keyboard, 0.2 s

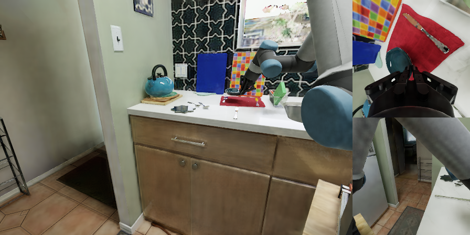R 389 203 1020, -18 85 50, 28 53 -80, 8. Camera 285, -1 33 94, 100 3 0

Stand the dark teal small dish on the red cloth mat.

> d26 f18 w8 x8
